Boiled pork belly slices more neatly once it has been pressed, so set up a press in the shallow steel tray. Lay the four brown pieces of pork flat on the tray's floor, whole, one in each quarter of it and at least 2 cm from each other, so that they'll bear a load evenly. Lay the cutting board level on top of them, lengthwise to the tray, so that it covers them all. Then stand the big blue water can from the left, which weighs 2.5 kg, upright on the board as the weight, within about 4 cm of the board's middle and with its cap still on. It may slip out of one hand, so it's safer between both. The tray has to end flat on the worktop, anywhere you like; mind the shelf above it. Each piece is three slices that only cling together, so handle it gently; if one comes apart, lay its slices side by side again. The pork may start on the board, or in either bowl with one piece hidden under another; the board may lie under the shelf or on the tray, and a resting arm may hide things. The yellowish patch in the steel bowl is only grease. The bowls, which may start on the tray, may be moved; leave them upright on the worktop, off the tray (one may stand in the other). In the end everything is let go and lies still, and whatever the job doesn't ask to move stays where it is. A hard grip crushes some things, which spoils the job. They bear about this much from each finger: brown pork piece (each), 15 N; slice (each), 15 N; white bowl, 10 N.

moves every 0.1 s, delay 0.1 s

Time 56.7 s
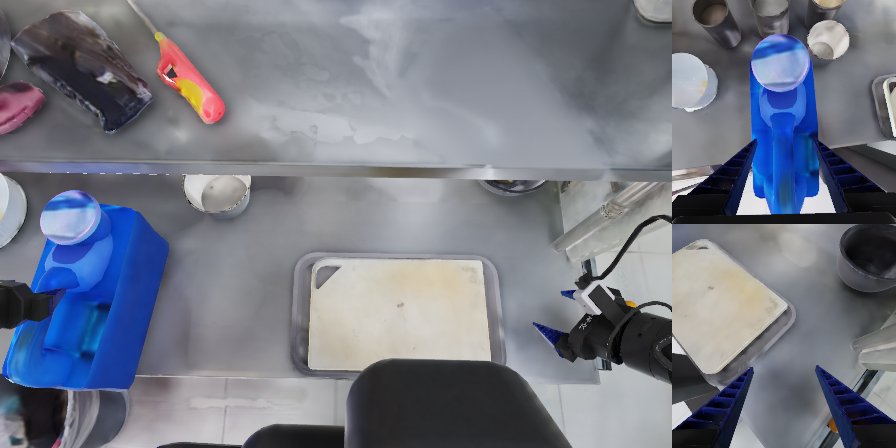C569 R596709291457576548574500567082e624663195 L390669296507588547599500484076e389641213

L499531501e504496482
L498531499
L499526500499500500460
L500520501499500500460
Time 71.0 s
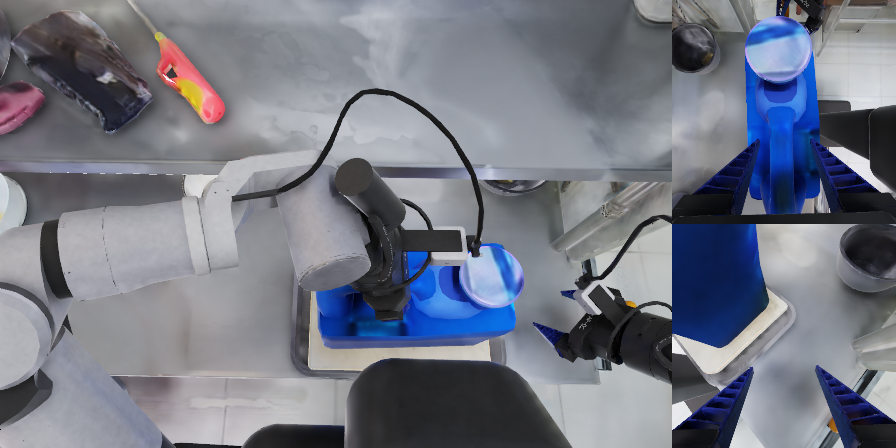C569 R596709291457576548574500567081e624663195 L526660293547588499499499400069e435589272

L499485501
L501493501
hold
hold
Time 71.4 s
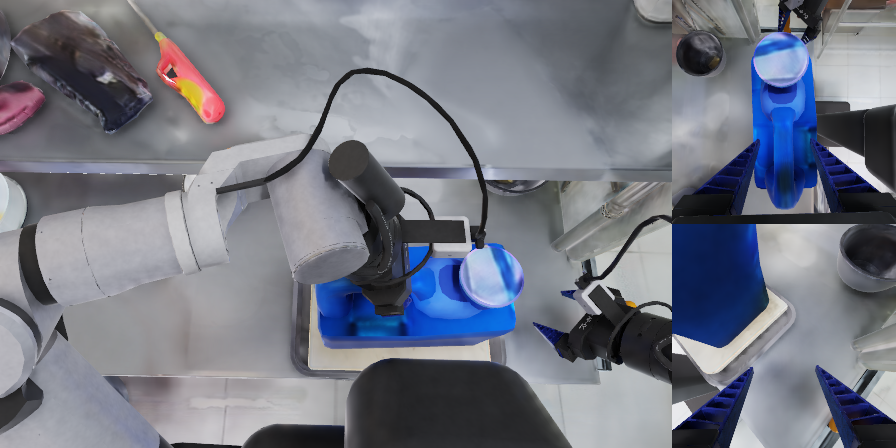C569 R596709291457576548574500567081e624663195 L526655293547588500500500400069e434587271

hold
hold
hold
hold
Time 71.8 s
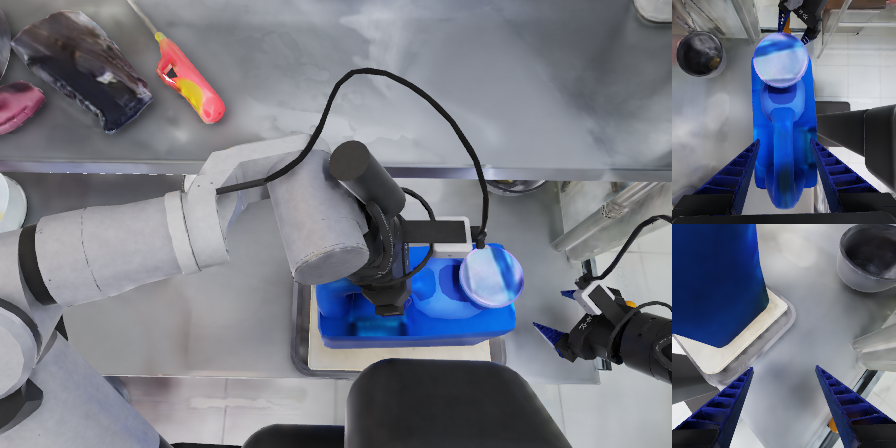C569 R596709291457576548574500567081e624663195 L526655293547588500499500400069e434587271

hold
hold
hold
hold
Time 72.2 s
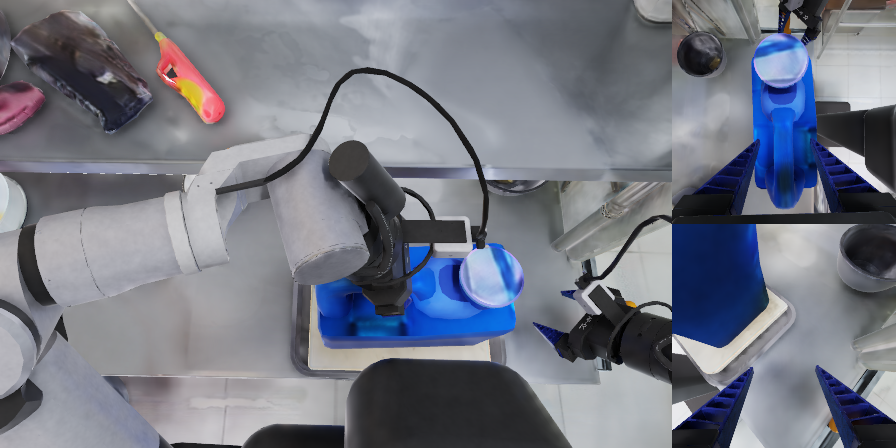C569 R596709291457576548574500567081e624663195 L526655293547588500500500400069e434587271

hold
hold
hold
hold
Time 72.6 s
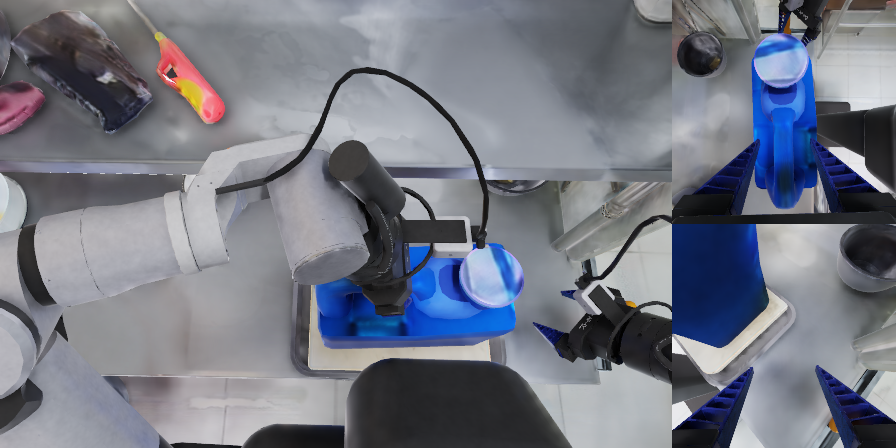C569 R596709291457576548574500567081e624663195 L526655293547588500500500400069e434587271

done
